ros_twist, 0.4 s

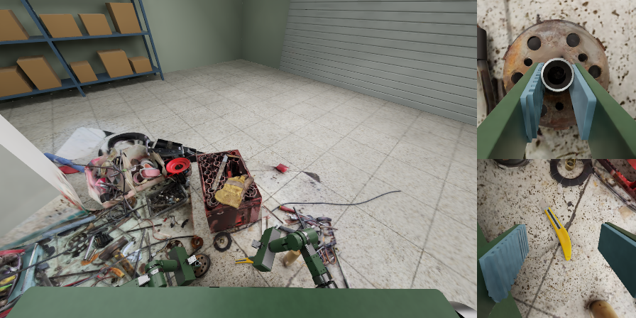R 391 -80 193, 18 38 -91, 91 -42 0, 60. L 375 204 44, 24 -39 -89, -85 -53 0, 21. Base. Camera 139 -1 1007, 73 0 -68, 0 -100 1

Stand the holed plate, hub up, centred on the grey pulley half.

right_twist: {linear: {x: 0.000, y: 0.000, z: 0.000}, angular: {x: 0.00, y: 0.00, z: 0.00}}
right_gripper: {position: 0.060}
left_twist: {linear: {x: 0.006, y: -0.003, z: -0.003}, angular: {x: 0.01, y: 0.00, z: -0.01}}
left_gripper: {position: 0.036}
cmd_vel: {linear: {x: 0.000, y: 0.000}, angular: {z: 0.000}}
